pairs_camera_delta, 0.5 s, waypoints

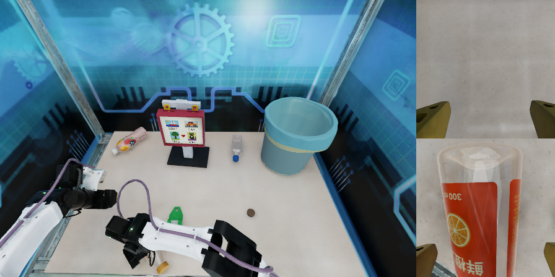R -201 377 695, -11 56 82, 75 -50 44, 92. L -389 219 731, 2 25 97, 100 1 -3, 70. Camera 807, -1 -69 -72

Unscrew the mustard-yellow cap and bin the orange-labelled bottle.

R: position x=-5 y=+11 z=+14 rotation rx=+0.1 ry=-0.7 rz=+0.5 grip=+1 | L: position x=+0 y=+0 z=+0 rotation rx=-0.1 ry=+0.0 rz=+0.0 grip=-1
